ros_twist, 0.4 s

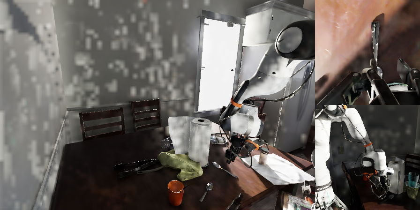R 339 -313 90, 15 -2 -99, 31 95 3, 38. Camera 200 573 604, 59 -77 -23, -79 -61 1

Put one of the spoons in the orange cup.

twist: {linear: {x: -0.002, y: -0.007, z: -0.023}, angular: {x: -0.01, y: -0.02, z: 0.00}}
gripper: {position: 0.038}
